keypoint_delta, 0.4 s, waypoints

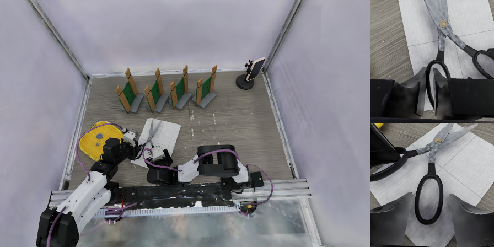R -164 942 307, -42 31 85, 89 -2 45, 62. L -260 926 346, 42 57 71, 88 -5 -48, 10. Camera 977, -2 89 46, 100 2 0

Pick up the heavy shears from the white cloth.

R498495500495496498503499502 L501499499494500503512500494
